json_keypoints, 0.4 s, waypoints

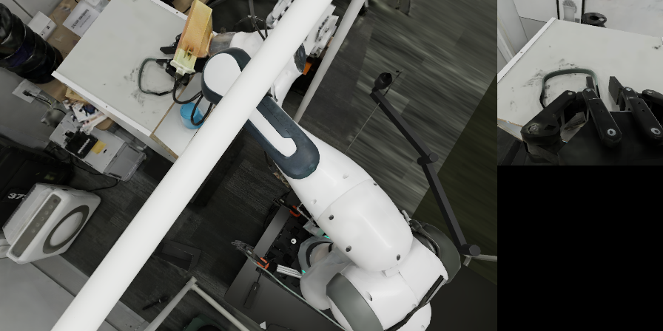R 660 -153 528, 83 30 -46, 35 -94 2, 28. Camera 278 40 1224, 10 -14 -99, -82 -58 0
{"arm": {"points": [560.4, -189.2, 583.9, 651.8, -130.2, 527.8, 668.7, -175.6, 528.6]}}

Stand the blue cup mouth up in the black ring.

{"arm": {"points": [460.7, -187.6, 585.0, 548.1, -104.0, 533.5, 580.3, -206.5, 533.8]}}
